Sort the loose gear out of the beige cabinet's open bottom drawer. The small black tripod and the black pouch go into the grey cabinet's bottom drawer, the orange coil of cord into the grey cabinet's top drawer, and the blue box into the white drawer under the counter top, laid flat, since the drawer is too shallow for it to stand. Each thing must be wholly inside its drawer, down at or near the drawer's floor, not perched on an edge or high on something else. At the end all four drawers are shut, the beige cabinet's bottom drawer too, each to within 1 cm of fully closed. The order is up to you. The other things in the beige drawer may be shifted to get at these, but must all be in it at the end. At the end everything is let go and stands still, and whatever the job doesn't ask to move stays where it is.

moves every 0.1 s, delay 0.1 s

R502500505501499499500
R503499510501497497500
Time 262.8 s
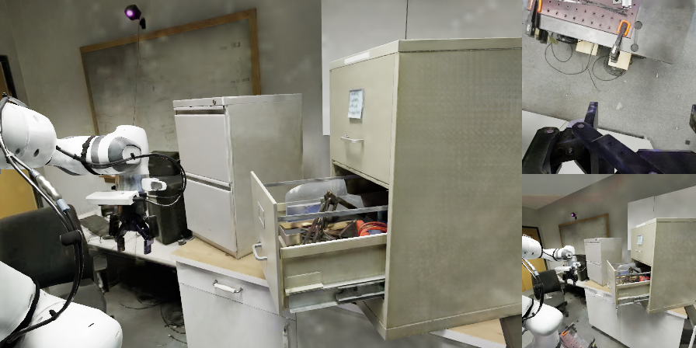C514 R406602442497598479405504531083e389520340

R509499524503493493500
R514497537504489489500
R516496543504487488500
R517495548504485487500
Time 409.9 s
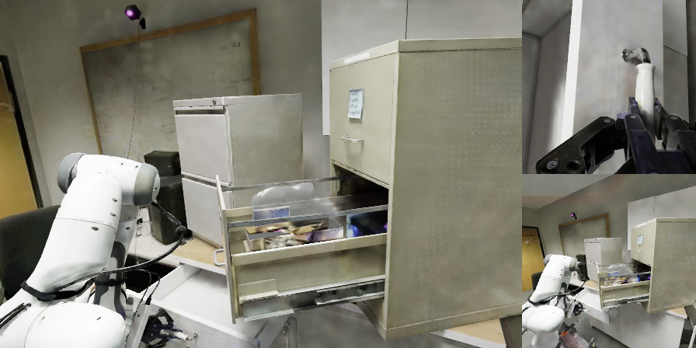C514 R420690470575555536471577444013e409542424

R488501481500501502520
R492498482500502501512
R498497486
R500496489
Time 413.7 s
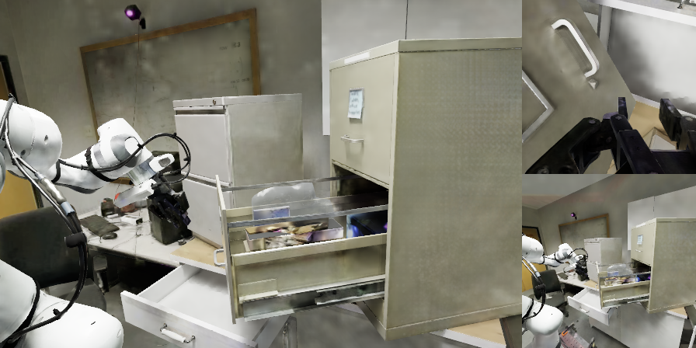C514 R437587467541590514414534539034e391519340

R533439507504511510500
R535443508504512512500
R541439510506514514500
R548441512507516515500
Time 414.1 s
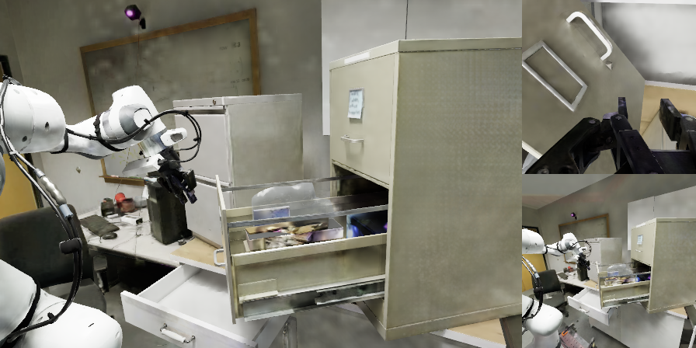C514 R443571468532593517417518553034e392519341

R551446513507517516500
R553458513507517516500
R553468514507517516500
R554481513507516515500
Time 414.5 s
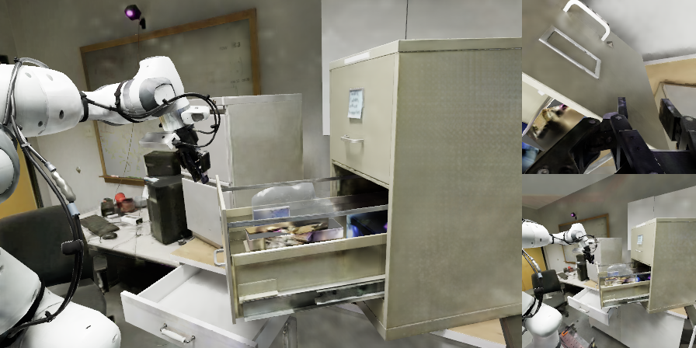C514 R454557470518595523426498567034e395517346

R554491512507516515500
R554501510507516514500
R554507511508515513500
R554514511509515512500
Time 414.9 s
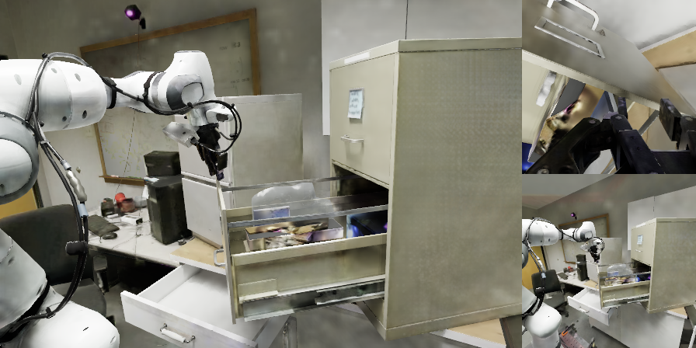C514 R465556473505595530439479577034e400516352

R554520511510515512500
R553525509510515512500
R552529508510514511500
R550530506509513511500
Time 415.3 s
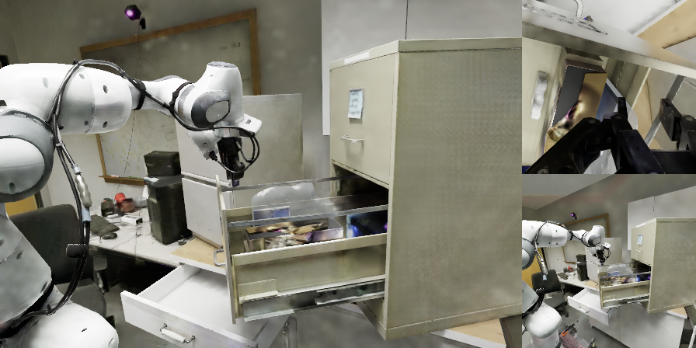C514 R477562476496591541456462581034e404515356

R547528505508512509500
R541522503507509506500
R537518502506506504500
R533514501505505502500
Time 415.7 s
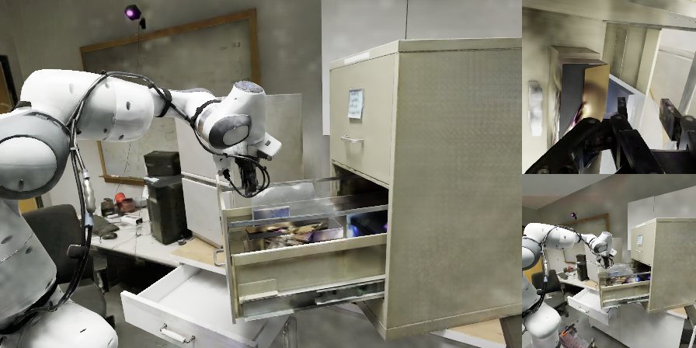C514 R486572478490586550475449582034e408515360

R531512500504504501500
R529510499503503500500
R527509499503502500500
R526508498
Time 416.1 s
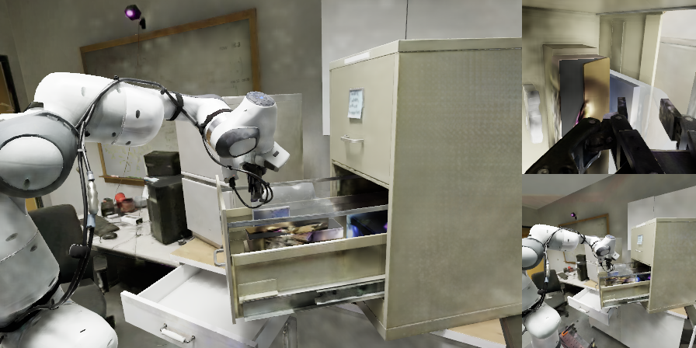C514 R490575479488583554482445581034e410515362

R525508498502501499500
R525507498502501498500
R524507498502501498500
R522506497501500497500
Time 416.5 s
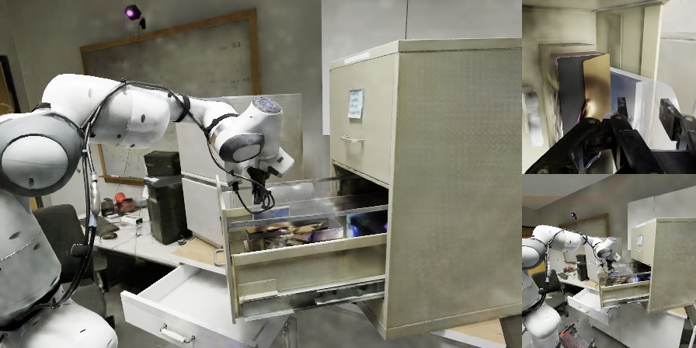C514 R492577480487581557486442580034e411515363

R521504497501499497500
R519502497501499496500
R519501496500498496500
R518501496500498496500
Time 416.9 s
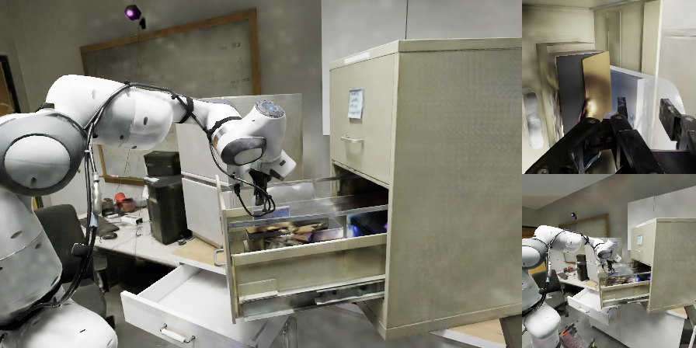C514 R493578480487581558488441580034e411515364

R518501496500498496500
R516500497500499496500
R512499499500499497500
R507498501
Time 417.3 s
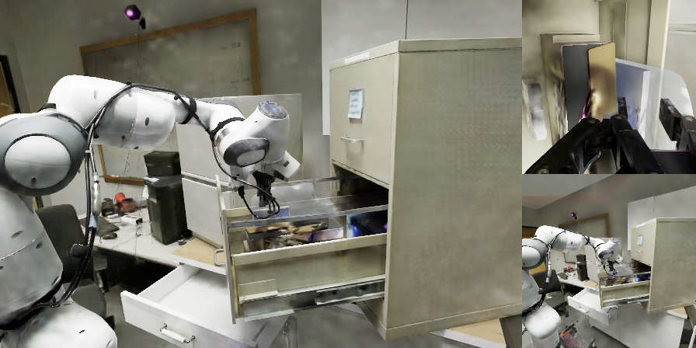C514 R496578479489581558486441579034e412515364

R503499502
hold
hold
hold
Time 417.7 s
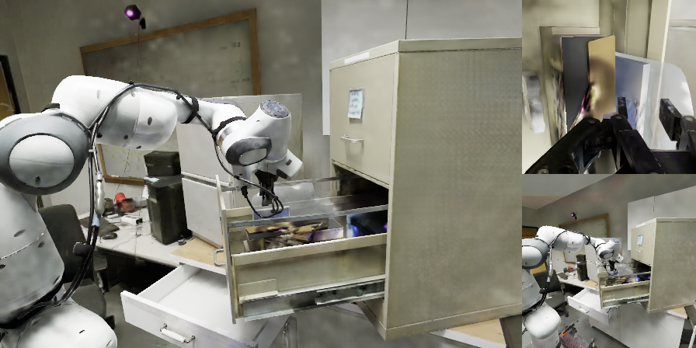C514 R498578479489581558484441579034e412515365

R498500499
R498500499
R498500499
R498500499
R498500499
R498500499
R498500499
R498500499
R498500499
R498500499
R498500499
R498500499
R498500499
R498500499
R498502501
R498505504
R496516514503500501500
R495527523506500502500
R498527524507501501500
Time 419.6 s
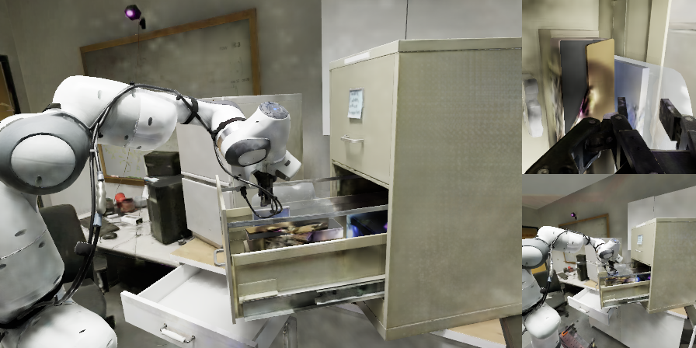C514 R496579481488580558484441579034e413515366

R501529526507501501500
R503527527507502500500
R503521528506502500500
R502517528505502499500
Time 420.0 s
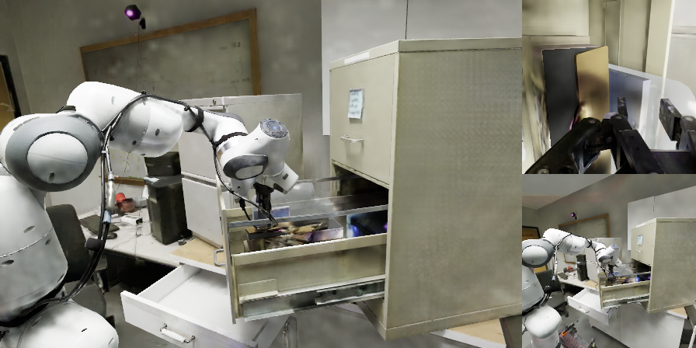C514 R494587487486577562486436576034e414516369

R502512527504501499500
R502508527503501499500
R505507522503501499500
R507505519503502499500
